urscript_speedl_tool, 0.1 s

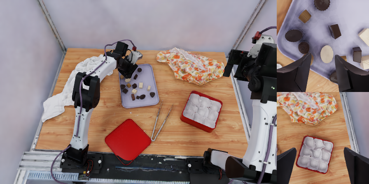R 385 577 450, 17 51 84, 98 0 -20, 86. L -68 913 679, 41 84 37, 62 4 -78, 41. Camera 976, -1 86 52, 100 1 0

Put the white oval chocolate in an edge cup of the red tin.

speedl(in_tool([0.000, 0.000, 0.000, 0.00, 0.00, 0.00]), a=5) # right
rq_move(0) # right
speedl(in_tool([-0.011, 0.007, 0.011, 0.00, 0.00, 0.00]), a=5) # left
rq_move(137) # left
